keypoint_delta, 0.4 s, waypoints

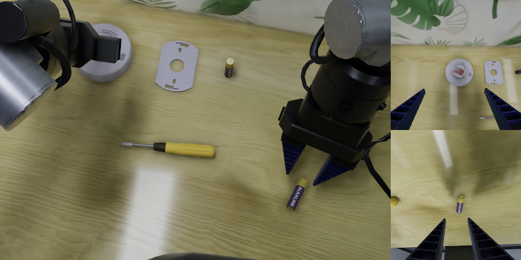R 156 824 227, -18 94 -28, 92 5 -39, 40. L -172 722 396, 9 80 59, 99 0 -16, 103. Camera 885, 0 94 34, 100 0 0

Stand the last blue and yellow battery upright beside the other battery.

R503499498500501499504495485 L500500500505500498497500502
